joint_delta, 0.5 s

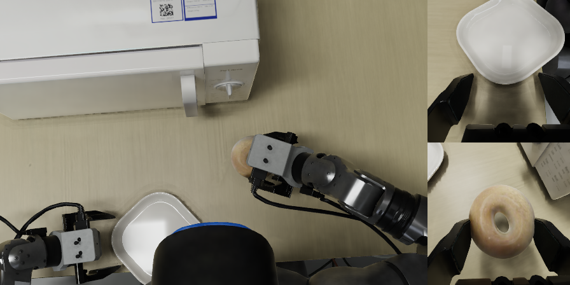R joints -30 -66 37 -39 45 45 15, 215 -76 72, 28 57 -77, 93 -35 8, 63. L joints 32 54 14 -9 -11 -23 -71, 90 183 27, 7 -74 -66, -100 -8 -1, 80. Camera 99 7 959, 16 -1 -99, -6 -100 0

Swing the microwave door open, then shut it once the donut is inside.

R500500500500500500500481 L499453430361574656593501
